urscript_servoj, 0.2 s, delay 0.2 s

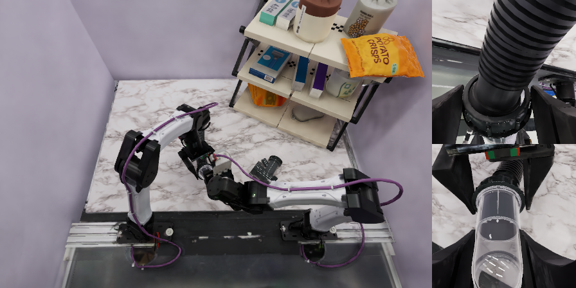R joints 80 83 53 -9 42 36, 160 51 149, 75 45 -49, 45 -88 -11, 46. L joints -31 110 85 -77 21 -59, 207 80 103, -36 -19 -91, 50 -87 -2, 67. Camera -156 39 940, 50 0 -87, -1 -100 0
servoj([1.3947, 1.4467, 0.9168, -0.1632, 0.7329, 0.6286]) # right
rq_move(118) # right
servoj([-0.5386, 1.9256, 1.4817, -1.3445, 0.3641, -1.0253]) # left
rq_move(55) # left

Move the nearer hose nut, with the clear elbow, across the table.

servoj([1.3537, 1.3842, 0.8235, -0.0952, 0.6876, 1.0345]) # right
rq_move(151) # right
servoj([-0.5473, 1.9057, 1.4833, -1.3789, 0.4063, -1.0145]) # left
rq_move(77) # left
